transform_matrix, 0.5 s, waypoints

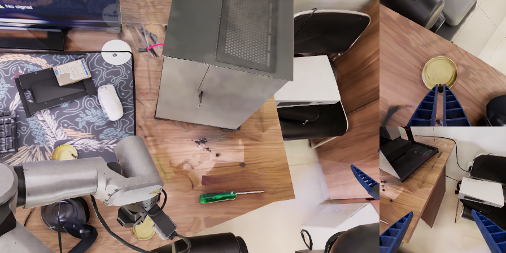R 237 -421 203, 76 29 -58, 34 -94 -2, 102. L 157 195 35, -37 2 -93, -61 75 26, 9. Camera 169 191 866, 28 -19 -94, -11 -98 16
right matrix: 0.548 0.341 0.764 0.237 0.180 -0.940 0.290 -0.421 0.817 -0.022 -0.576 0.203; gripper: 0.102
left matrix: -0.697 -0.614 -0.371 0.157 -0.667 0.745 0.018 0.195 0.266 0.260 -0.928 0.035; gripper: 0.009

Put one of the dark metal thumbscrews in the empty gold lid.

left matrix: -0.697 -0.613 -0.371 0.154 -0.666 0.746 0.018 0.195 0.266 0.260 -0.928 0.022; gripper: 0.000
